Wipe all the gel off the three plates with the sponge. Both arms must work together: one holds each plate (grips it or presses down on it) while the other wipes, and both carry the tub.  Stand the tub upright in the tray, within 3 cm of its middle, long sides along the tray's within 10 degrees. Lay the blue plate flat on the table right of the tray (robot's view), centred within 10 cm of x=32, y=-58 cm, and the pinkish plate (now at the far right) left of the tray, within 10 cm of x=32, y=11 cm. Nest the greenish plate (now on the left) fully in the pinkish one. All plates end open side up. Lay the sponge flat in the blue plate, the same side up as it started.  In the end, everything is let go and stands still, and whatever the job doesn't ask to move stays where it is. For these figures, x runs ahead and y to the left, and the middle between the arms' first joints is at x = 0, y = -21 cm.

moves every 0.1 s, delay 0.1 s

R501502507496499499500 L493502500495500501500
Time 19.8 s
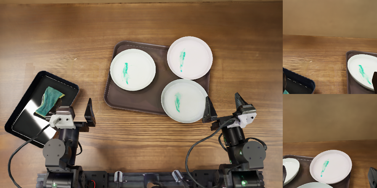C572 R560674308483500599598513517094 L446681306503510599600495498094

R502504513492498499500 L487503500491501501500
R504506523486496498491 L479501500485502502500
R504497528485494497491 L479491500485506504500
R502489533486492496489 L480489501483510505500
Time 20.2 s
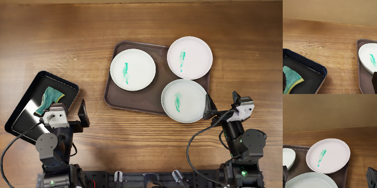C572 R562681313483516597598516514088 L438687305496527596600493506094

R501487535486490496493 L482490502483512506500
R501487536487490495491 L481489504484513507494
R502488537487490495493 L477488505485513508494
R503489538487490495490 L473488506485511509500
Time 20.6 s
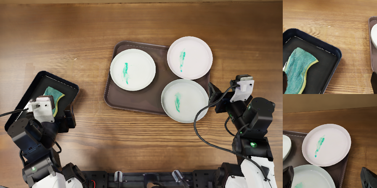C572 R563684324477541588597518517075 L429690304500554584600492505090

R506488539487491494493 L470489506485511510500
R507488540487491494491 L467490506484510511500
R507486542488491494494 L463491506483508511500
R508489543488492494491 L461498505482507511500
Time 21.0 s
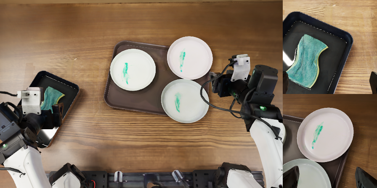C572 R564688334471564572596520521063 L421692304507574567600492498089

R509491543488492495493 L458502505482505512500
R509492544488492495490 L468514506486504509495
R510493545488492494493 L477522506491503506495
R510494546488492494491 L486514504496502504500
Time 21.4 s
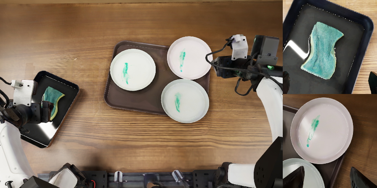C572 R566690345468579552595523523051 L412697305507587550600496494085

R511495546488492493493 L491504503499502503500
R511497546487492493490 L494499502501501503500
R510499546487492493493 L495497503501501503500
R507508539491493494494 L495497503
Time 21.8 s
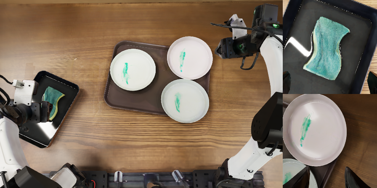C572 R569692356468590528594526524039 L411700305506588547600497494084

R504515530495494495500 L495497503
R501516519496495496500 L496497503
R500513516497496497500 L497497503
R500506513500497498500 L497497502
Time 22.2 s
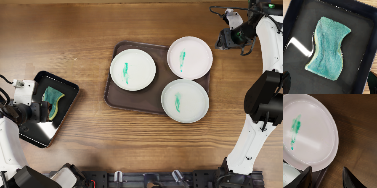C572 R571698364469594516593526525035 L410700305505588547600498493084

R499505510501498498500 L498497502
R499505508 L498497502
R498506507 L498498501
R498508506500498499500
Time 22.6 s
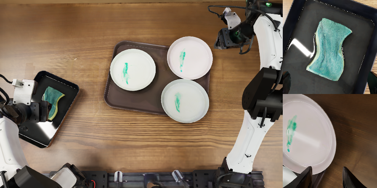C572 R571700365470594514593526525035 L410699306505588547600499492084

R498511505
R498513504
R497511505
R497508504
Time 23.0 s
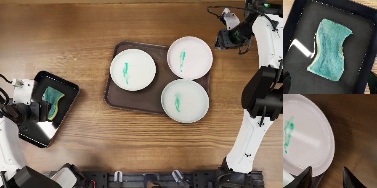C572 R571703366470594514593526526035 L410699306505588547600499492084

R497508501
R497508501
R497507501
R497507502
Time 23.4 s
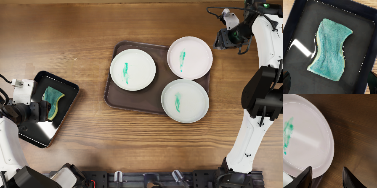C572 R571703366470594514593526526035 L409699306504588547600499493084

R498507502
R498506501
R499504501
hold
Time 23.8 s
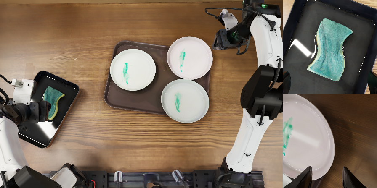C572 R570704366470594514593525527035 L409699306504588547600499493084

hold
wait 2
L500510506501500500500
L501521512502499501500
R499508502499500501500 L505535514501499500500
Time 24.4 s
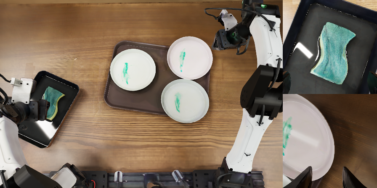C572 R570705366470595513593525527035 L407699308502586551600502493084

R499516503498500501500 L512546509498498497500
R499518503 L516544504496499495500
R497519503497500502500 L516539500495498495500
R497516502 L514534499495498496500
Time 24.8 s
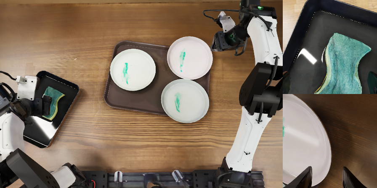C572 R570710367470595511593526526035 L406708315499584554600505494084

R496516503498500502500 L514532498495498496500
R496511503 L514529496495498496500
R496506502 L513524494495499496500
R497505501499501502500 L513521492494499495500
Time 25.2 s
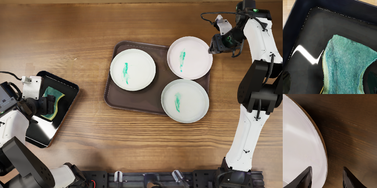C572 R570716368470595509593527526035 L406715317499584554600505495084

R496506499498501502500 L513520492494500495500
R496508499497501502500 L513520493494500496500
R496507500 L513519494495500496500
R496505501 L513519493495500496500
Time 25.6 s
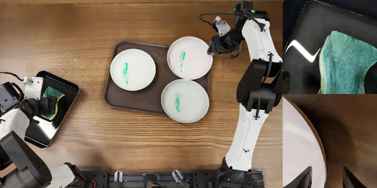C572 R569719367470595507592528526035 L407718317500585552600503495084

R497502502 L513519493494499496500
R497500502 L512516492495499496500
R497500500 L512513492496500497500
R497500499 L511510493497500498500
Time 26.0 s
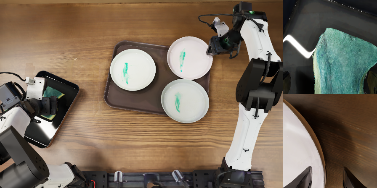C572 R569720368470595507592528526035 L407720317502586550600501495084

R498500499 L511510492496500497500
R498500499498501502500 L512511492496500497500
R498500499498501502500 L511510492496500497500
R498499500 L510510492496500498500
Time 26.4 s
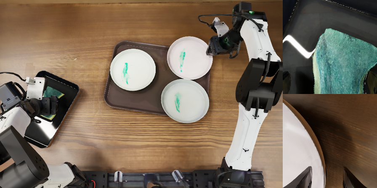C572 R569721368470595506592528526035 L408721317502587550600501495084

R498495503 L506506495
R499493503 L504504496
R499493503 L502502498
R500495503 L501501498
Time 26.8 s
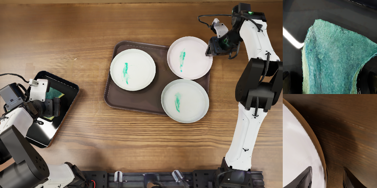C572 R568721367468595505592529525035 L410723315503588548600500495084

R500496502
R501498501
hold
hold
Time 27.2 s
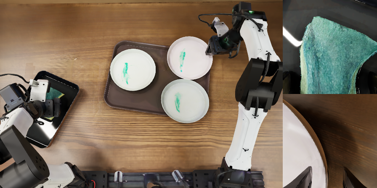C572 R568720368468595506592529525035 L410723315503588547600499495084

R501500500500500500466 L500500500500500500460
R501500500500500500466 L500500500501500500460
R501500500500500500490 L500499501501500500460
L500499501501500500460
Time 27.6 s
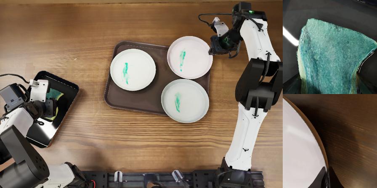C572 R568720368468594506592530525003 L410723315503588547600499495052

L500499501501500500460
L500499501501500500460
L498487504504500502490
L496474506508500505490
L496460506509500506490
